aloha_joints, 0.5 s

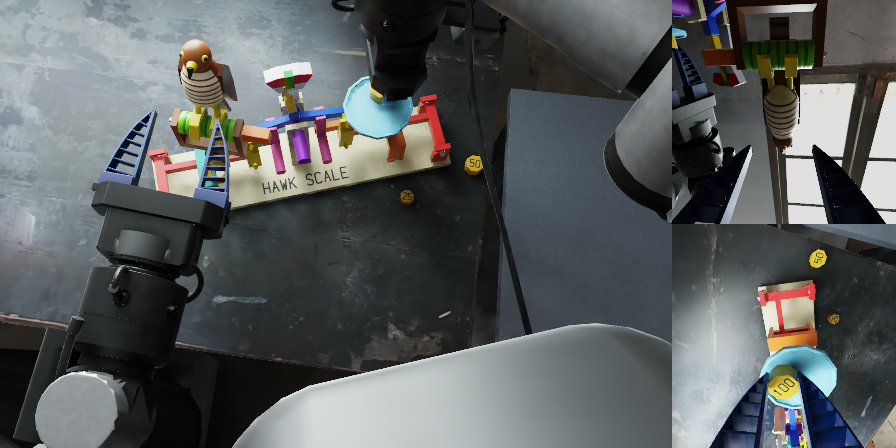R joints -81 -36 60 -57 -78 87 44, 487 -133 146, 0 0 -100, -99 12 0, 28. L joints -6 45 -41 -125 120 -30 4, 436 88 251, 92 -40 -1, 40 92 2, 60. Camera 126 7 869, 28 -7 -96, -23 -97 0
[-0.101, 0.787, -0.712, -2.184, 2.102, -0.525, 0.065, 0.59, -1.409, -0.627, 1.039, -0.998, -1.361, 1.512, 0.772, 0.27]

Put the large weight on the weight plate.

[-0.101, 0.787, -0.712, -2.184, 2.102, -0.525, 0.065, 0.60, -1.409, -0.623, 1.042, -0.996, -1.357, 1.512, 0.773, 0.42]
